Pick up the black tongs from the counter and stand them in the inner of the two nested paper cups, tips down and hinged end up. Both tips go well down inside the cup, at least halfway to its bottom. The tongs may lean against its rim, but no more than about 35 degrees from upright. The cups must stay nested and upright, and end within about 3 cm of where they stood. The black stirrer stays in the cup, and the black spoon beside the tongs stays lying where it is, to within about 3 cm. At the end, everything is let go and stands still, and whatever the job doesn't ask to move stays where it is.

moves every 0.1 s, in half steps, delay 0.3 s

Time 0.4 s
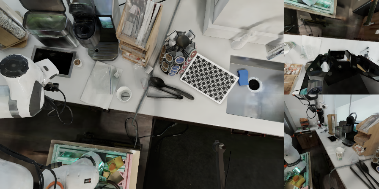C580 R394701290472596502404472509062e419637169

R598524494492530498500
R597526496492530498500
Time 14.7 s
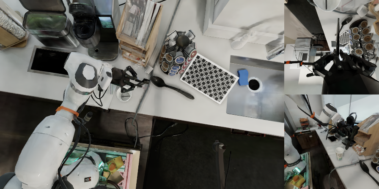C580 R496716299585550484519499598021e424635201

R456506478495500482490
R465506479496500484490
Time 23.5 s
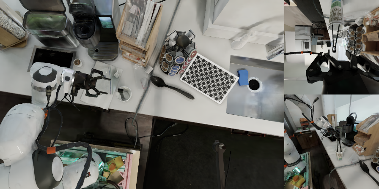C580 R459722297595526482518501598069e414637213

hold
hold
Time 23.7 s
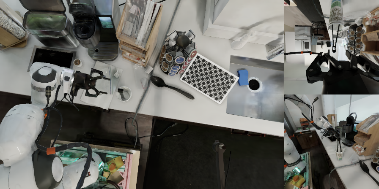C580 R459722297595526483518501598069e414637212

hold
hold
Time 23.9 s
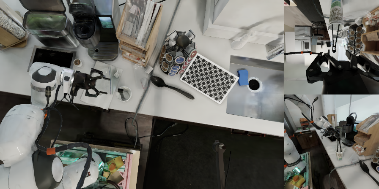C580 R459722297595526483518500598069e414637212

hold
hold
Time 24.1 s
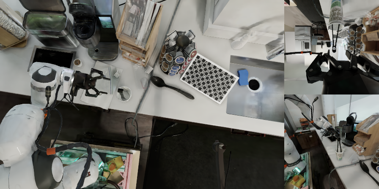C580 R459722297595526483518500598069e414637212

hold
hold
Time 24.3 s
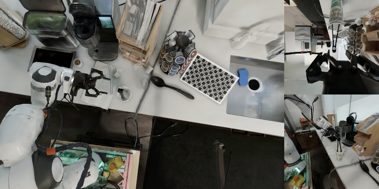C580 R459722297595526483518501598069e414637212

hold
hold
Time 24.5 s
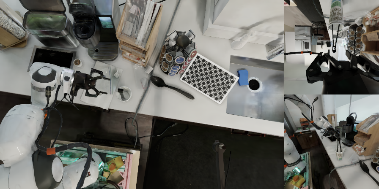C580 R459722297595526483518501598069e414637212

hold
hold
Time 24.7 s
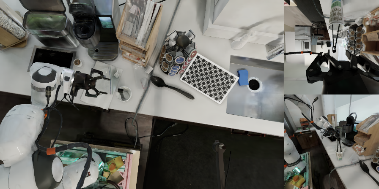C580 R459722297595526483518501598069e414637212

done
